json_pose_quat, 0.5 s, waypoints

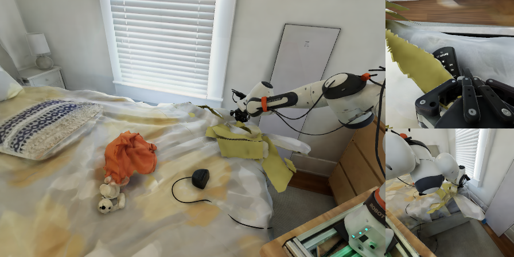R 831 -64 20, 41 20 -89, -47 -79 -40, 0. Camera -68 646 712, 75 -35 -56, -40 -91 4
{"arm": {"position": [0.831, -0.064, 0.020], "rotation": [0.160, -0.929, 0.285, -0.171], "gripper": 0.000}}

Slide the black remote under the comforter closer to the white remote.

{"arm": {"position": [0.823, -0.049, 0.018], "rotation": [0.179, -0.932, 0.280, -0.147]}}
